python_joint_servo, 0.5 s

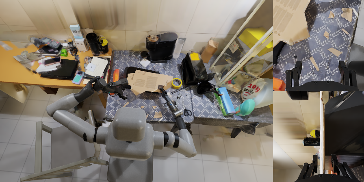R joints -4 40 -15 -87 121 23 19, 501 -237 121, 85 53 3, 3 1 -100, 28. L joints -86 66 73 -123 -75 61 -27, 358 76 279, 20 -58 -79, -95 -32 0, 72. Camera -170 -33 1336, 47 2 -88, 6 -100 1
right.servo_j([-0.073, 0.701, -0.257, -1.523, 2.108, 0.401, 0.334])
right.gripper.move(0.028)
left.servo_j([-1.495, 1.147, 1.279, -2.139, -1.316, 1.064, -0.463])
left.gripper.move(0.072)

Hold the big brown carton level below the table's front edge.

right.servo_j([-0.217, 0.442, -0.303, -1.763, 1.952, -0.125, 0.196])
right.gripper.move(0.030)
